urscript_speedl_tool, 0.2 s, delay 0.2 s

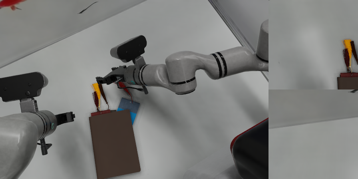R -89 710 258, -61 74 28, 71 35 62, 64. L -201 616 98, -4 97 24, 98 0 19, 21. Camera 806, 0 96 28, 100 0 0

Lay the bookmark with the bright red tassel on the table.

speedl(in_tool([-0.126, 0.049, -0.037, -0.41, -0.37, -0.26]), a=5) # right
rq_move(0) # right
speedl(in_tool([0.000, 0.000, 0.000, 0.00, 0.00, 0.00]), a=5) # left
rq_move(168) # left
